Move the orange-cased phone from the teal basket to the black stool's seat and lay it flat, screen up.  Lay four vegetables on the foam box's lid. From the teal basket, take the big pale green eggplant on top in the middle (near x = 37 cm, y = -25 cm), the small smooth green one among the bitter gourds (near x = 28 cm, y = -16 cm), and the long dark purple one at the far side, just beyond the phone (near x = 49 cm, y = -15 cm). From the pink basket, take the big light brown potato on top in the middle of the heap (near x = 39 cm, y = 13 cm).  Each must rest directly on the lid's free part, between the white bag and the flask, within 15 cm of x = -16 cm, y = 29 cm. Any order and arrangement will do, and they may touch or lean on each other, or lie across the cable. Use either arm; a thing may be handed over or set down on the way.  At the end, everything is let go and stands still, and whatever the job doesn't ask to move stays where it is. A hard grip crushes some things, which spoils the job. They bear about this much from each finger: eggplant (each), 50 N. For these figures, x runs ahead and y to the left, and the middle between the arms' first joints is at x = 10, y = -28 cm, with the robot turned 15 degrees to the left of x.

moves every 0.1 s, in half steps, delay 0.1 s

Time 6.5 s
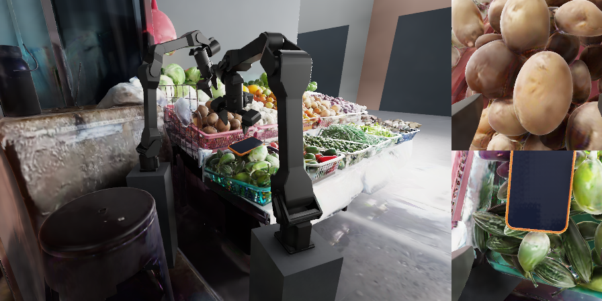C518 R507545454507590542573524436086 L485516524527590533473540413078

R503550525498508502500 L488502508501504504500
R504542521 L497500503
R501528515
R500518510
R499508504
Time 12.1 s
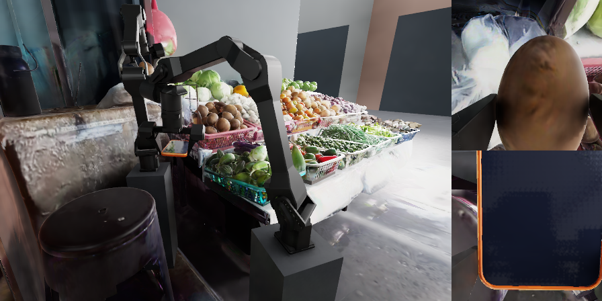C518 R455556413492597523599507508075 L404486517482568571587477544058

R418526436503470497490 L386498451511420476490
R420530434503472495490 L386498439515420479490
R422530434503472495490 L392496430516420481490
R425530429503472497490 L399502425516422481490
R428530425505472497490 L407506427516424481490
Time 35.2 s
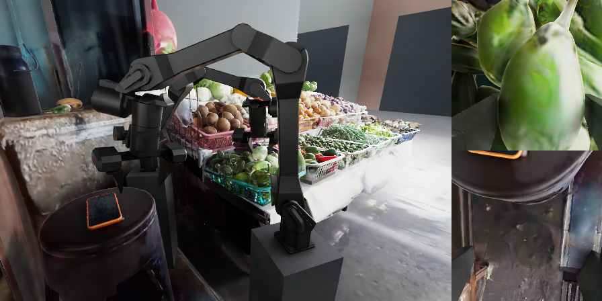C518 R448558365478598505574513566086 L530566446515594530595495471054

L500500500500500500490
L500500500500500500490
L500500498500500500495
L500500500500500500495
L500500500500500500495
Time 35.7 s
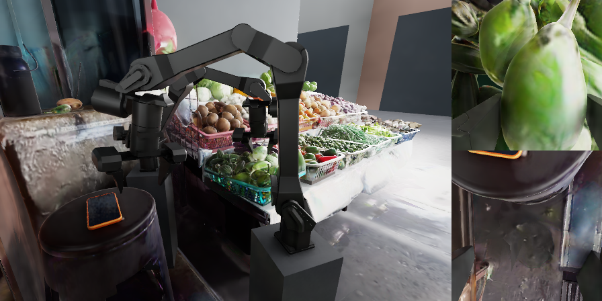C518 R448558365478598505574513566086 L530566446514594530595495471050

L500496500500500498505
L500490500
L496474501497502493500
L494456501496502489500
L487430501495506485500
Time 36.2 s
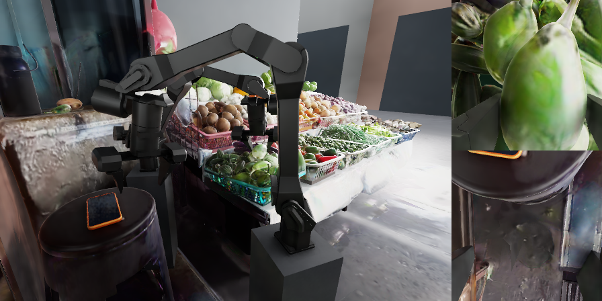C518 R448558365478598505574513566086 L529562446517594529595492470051

L483414503494510482500
L473394511490516479500
L468382518488518477500
L459374528489520475500
L454372533491524474500
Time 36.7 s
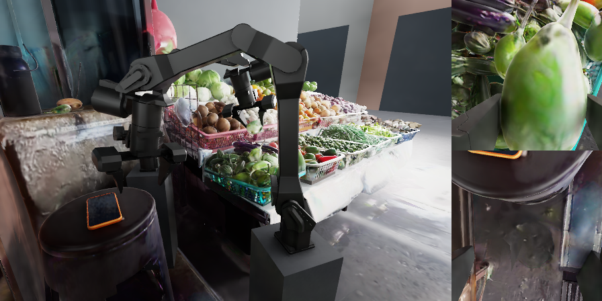C518 R448558365478598505574513566086 L524538449536592519588473461051

L446374542496526472500
L443378545500524471500
L439388557506520473500
L437396566511518476500
L434412580519512479500
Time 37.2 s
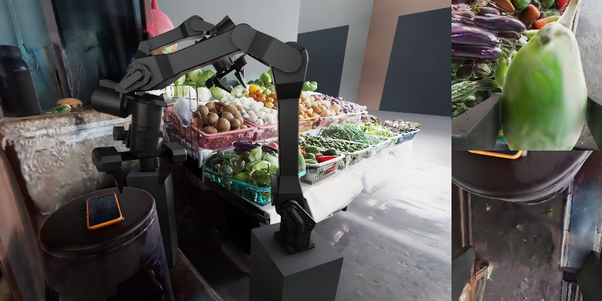C518 R448558365478598505574513566086 L510508461559581509571454446051

L432424588524506483500
L426442599528498492500
L418454605533492497500
L406466605536486504500
L399470601537484508500
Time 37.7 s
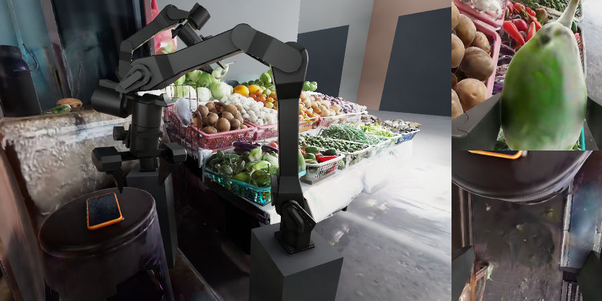C518 R448558365478598505574513566086 L491491485565571526567462436051

L392476596537482516500
L387480590538482522500
L379490581535480530500
L372494575532478533500
L365500559529478539500
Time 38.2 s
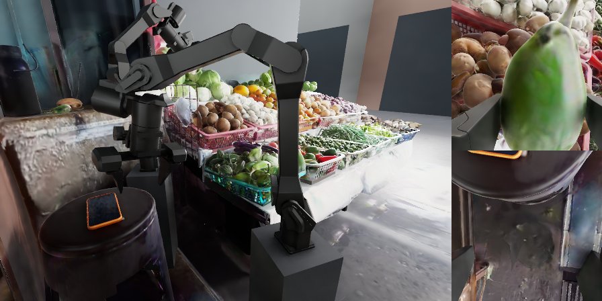C518 R448558365478598505574513566086 L463487508546568557580495440051

L359502550526478542500
L356504531517478546500
L353504518512476550500
L353502499506476550500
L351502489500474549500
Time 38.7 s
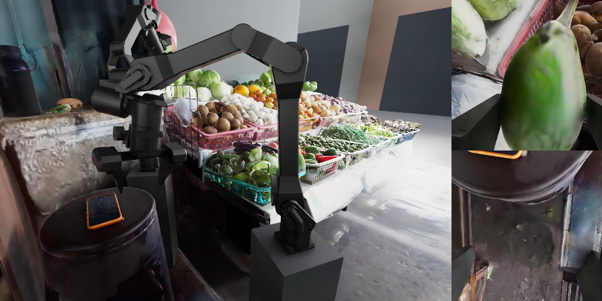C518 R448558365478598505574513566086 L427487516507568573584536459051

L354502473494474550500
L357502460488472548500
L365502443480472545500
L370502429477472542500
L382506420472476537500
